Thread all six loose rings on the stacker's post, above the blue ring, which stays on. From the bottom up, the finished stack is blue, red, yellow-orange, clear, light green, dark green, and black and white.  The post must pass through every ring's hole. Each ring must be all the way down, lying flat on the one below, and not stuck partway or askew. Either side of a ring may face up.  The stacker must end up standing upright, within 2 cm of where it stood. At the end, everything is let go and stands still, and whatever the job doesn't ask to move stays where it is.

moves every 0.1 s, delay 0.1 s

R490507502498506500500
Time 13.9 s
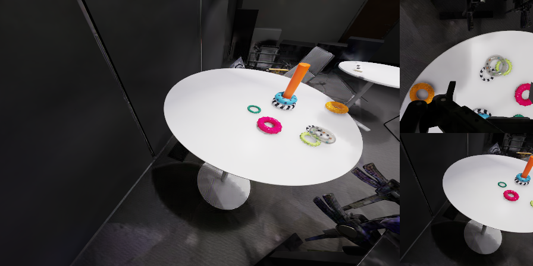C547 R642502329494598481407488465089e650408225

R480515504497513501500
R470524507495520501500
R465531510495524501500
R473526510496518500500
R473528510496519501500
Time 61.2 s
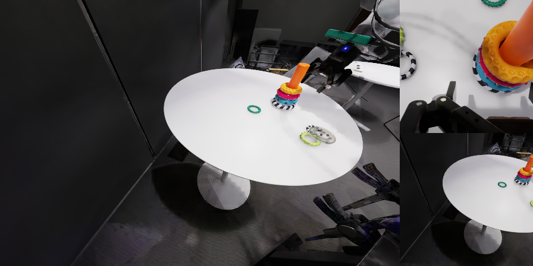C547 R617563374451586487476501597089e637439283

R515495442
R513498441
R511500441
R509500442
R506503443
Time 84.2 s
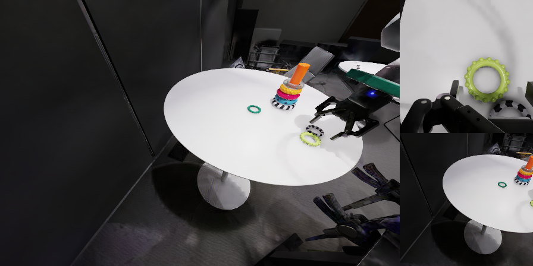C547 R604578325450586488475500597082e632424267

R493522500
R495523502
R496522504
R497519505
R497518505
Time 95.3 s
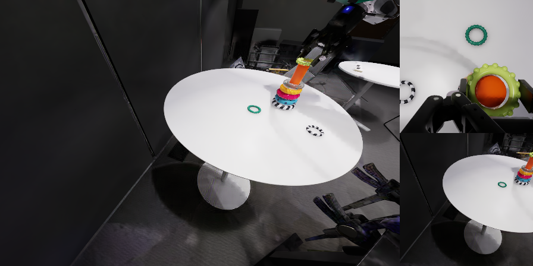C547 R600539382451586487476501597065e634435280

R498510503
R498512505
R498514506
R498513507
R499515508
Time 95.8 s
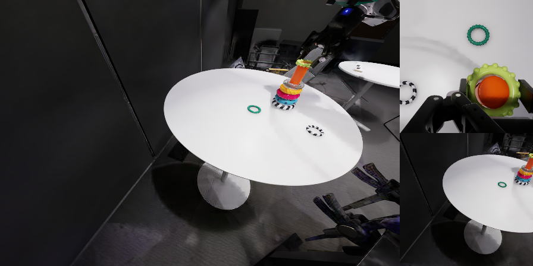C547 R600540381452586486475502597065e633435280

R499516508
R499516508
R499517508
R499518509
R499516509
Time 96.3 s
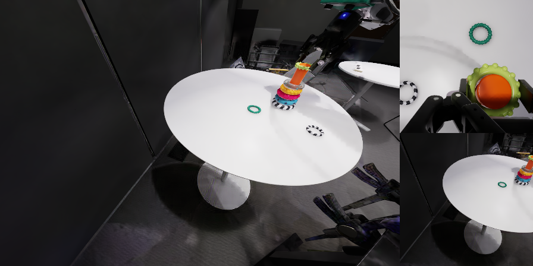C547 R600543381452586485475503597065e633436281

R498517509503500501490
R498517510503500501490
R498516510503500501490
R498517510503500501490
R498517511504500501490
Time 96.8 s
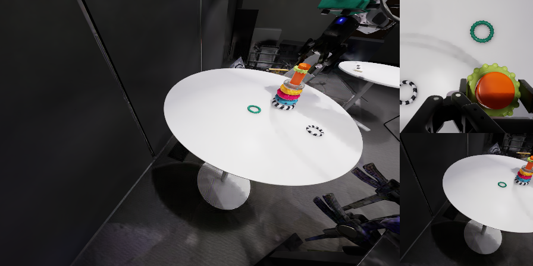C547 R600546380452587484475504597065e633437282

R498516511504500501490
R498516511503500501490
R498517510503501501490
R498516511503501502490
R498517510504501502490
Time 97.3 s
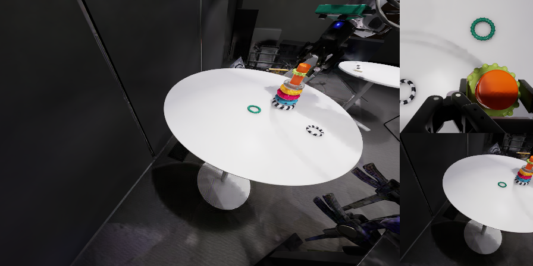C547 R601549380453587484475504597065e633438282

R498517510504500502490
R498516509503500502490
R498516509503501502490
R498517509503501502490
R498515509504501502490
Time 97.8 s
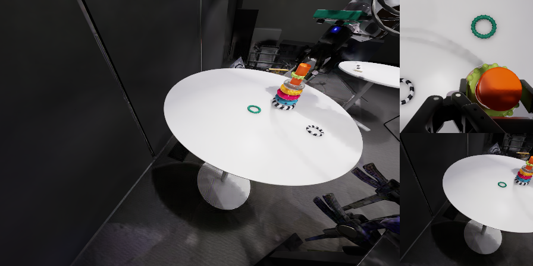C547 R601552380453587484475504597065e632439283

R498516509504501502490
R498517508503501502490
R498516508503500502490
R499514509503500502490
R498511510504501502490
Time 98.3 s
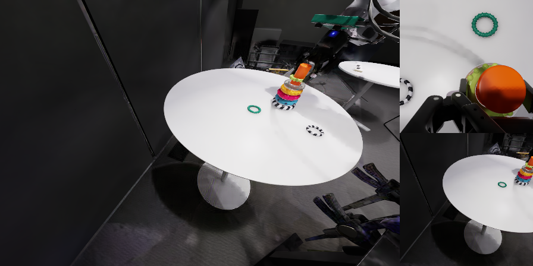C547 R601554380453587484475504597065e632440284

R498509511504501502490
R498508510504501502490
R498508510503501502490
R499508507
R499506505
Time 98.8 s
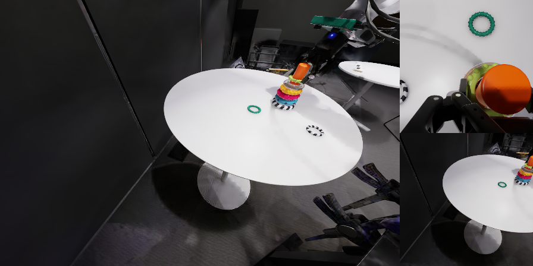C547 R600556381452586486476502597065e632440284

R499503504
R499500503
R499498502
R499498502
R499498502
R499499502
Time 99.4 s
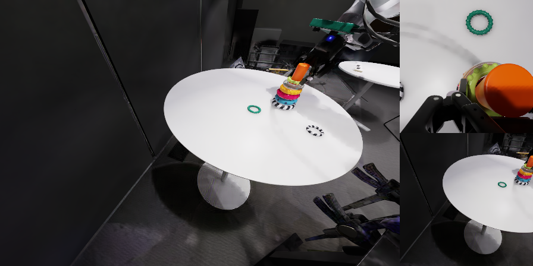C547 R600557382451586487476501597065e632441285

hold
hold
hold
hold
hold
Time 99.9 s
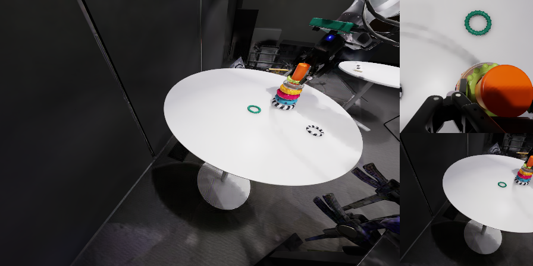C547 R600557383451586487476500597065e632441285

hold
hold
hold
R501499499500500500517
R501499499500500500517
R500491498500500500517
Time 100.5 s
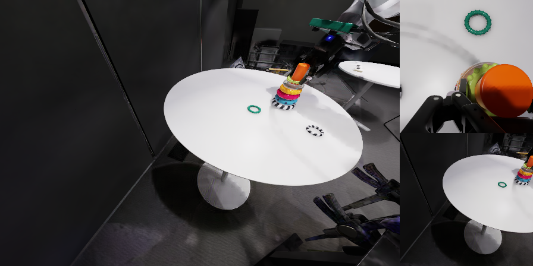C547 R600557383451586488476500597073e632441285

R500482498500500500509
R496468496
R493456493
R480450486499506499500
R467450479499511498500
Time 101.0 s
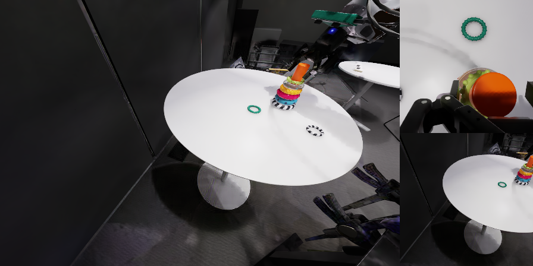C547 R598548384449586489477499597082e632439283

R459472472499514498500
R457494468499515497500
R461511469500516497500
R468526472500516498500
R473532475501516498500
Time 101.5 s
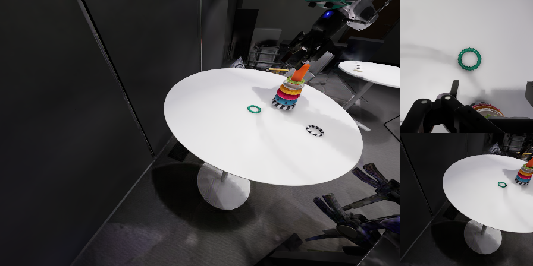C547 R580544378449586496494501600082e627432276

R477534477501516498500
R481536480501516498500
R483538483501517498500
R485541486501516498500
R489543489501516498500
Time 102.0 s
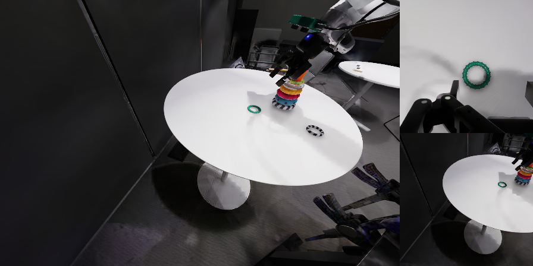C547 R570557373449586505513502599082e621434275

R493542491501514498500
R497537493501512497500
R500530495502510497500
R502518497502507497500
R503514497502506498500
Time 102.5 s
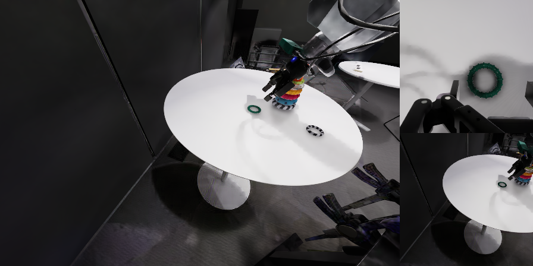C547 R566571371450586511527503596082e617438277

R503512498502505498500
R503512498502505498500
R504513498502504497500
R504512498502504497500
R504512499502504497500
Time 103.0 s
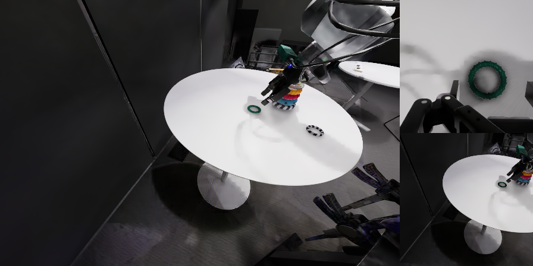C547 R566575370451586514532503595082e616440279

R503511499503504498500
R502510500503503498500
R503507500503502498500
R504504501503500497500
R504502501503500497500
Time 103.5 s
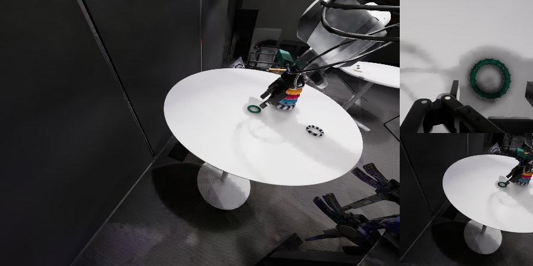C547 R566578370451586515536503593082e616442279

R504501502503500498500
R504501501503500498500
R504501501503500498500
R503502500502499498500
R502502498
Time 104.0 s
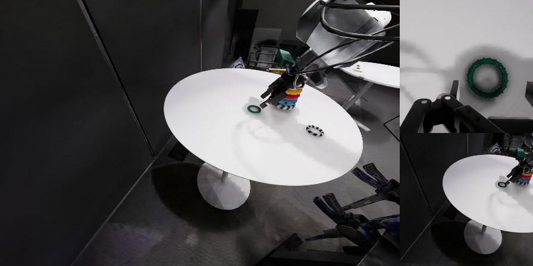C547 R567578371452586517536501593082e615442279

R502501498
R501501498
R501500498
R501500498
R501500498
R501500498
R501499499
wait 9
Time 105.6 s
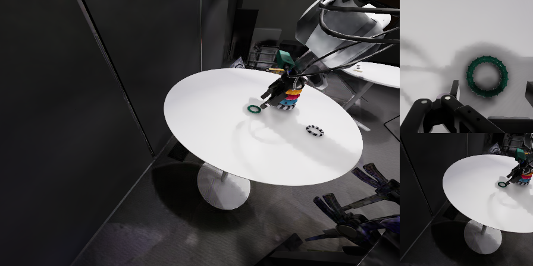C547 R567578370453587517535500594082e615442279

hold
R495505502
R490510504
R490511505
R489516507
R490520509
R490521510
R491521511
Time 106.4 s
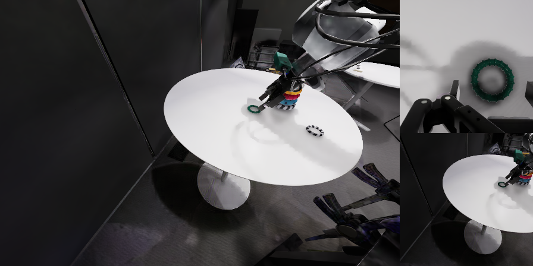C547 R565581369453587516534501594082e614444280

R490520511
R491516511
R491515511
R491515510
R490515510
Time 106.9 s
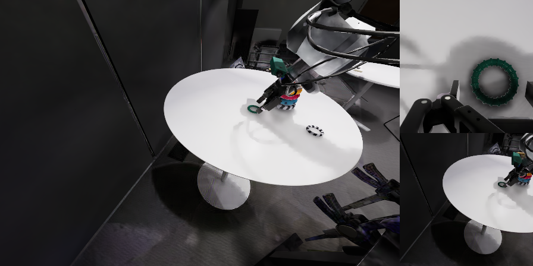C547 R564584370454587516534501594082e613446281

R491513509
R492511509
R493509509
R493508509
R493508509
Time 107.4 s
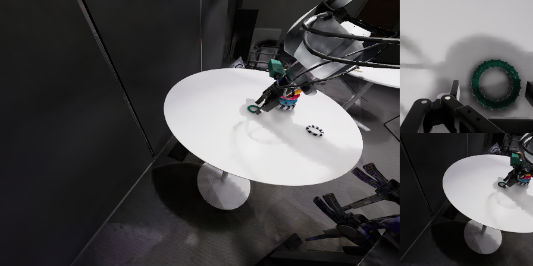C547 R563586370454587516534500594082e612448282

R494508507
R497506505
R499503504
R501500503
R501498501
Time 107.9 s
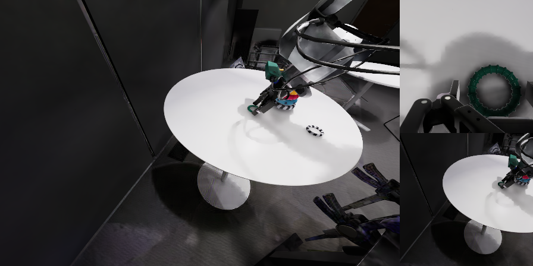C547 R561588372453587517535500594082e611451284

R501497500
R500498498
R500498497
R500498497
R500498497
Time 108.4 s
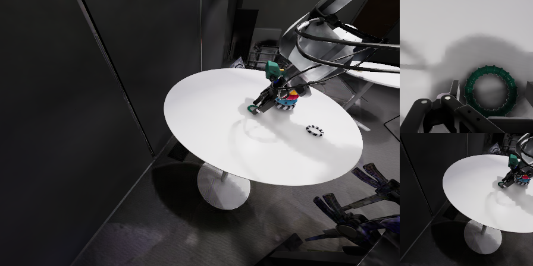C547 R561588373453587517536501593082e612451284

R501498498
R501498498
R501498498
R501498498
R501498498
R501498498
R501498498
R501499497
R501499497
R501500497
R501500498
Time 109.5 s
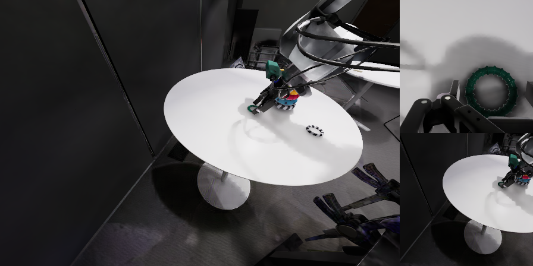C547 R562588373453587517535500594082e612451284

hold
R500500499500500500462
R500500500500500500462
R500500500500500500466
R500500500500500500476
